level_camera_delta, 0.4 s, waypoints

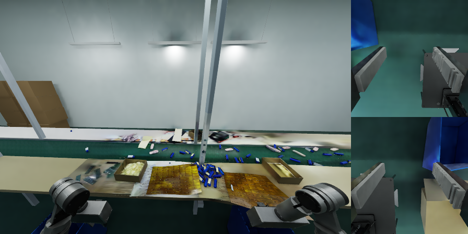R 376 615 241, 0 98 22, 100 0 -2, 53. L -348 616 243, 0 99 12, 100 1 -1, 52. Base. Head 0 21. Camera 729, 0 36 93, 100 0 0

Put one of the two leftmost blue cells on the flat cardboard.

R500489500500500500499 L500489500500500500499
